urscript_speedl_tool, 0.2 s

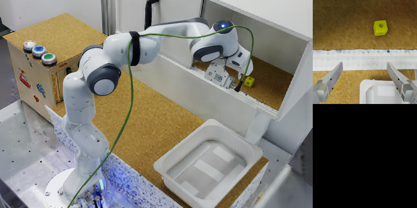R 375 854 1198, 34 87 37, 74 0 -67, 78. Camera 1198, 4 66 75, 100 -6 0

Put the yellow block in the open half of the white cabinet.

speedl(in_tool([0.002, 0.003, -0.003, 0.00, 0.00, 0.00]), a=5)
rq_move(1)
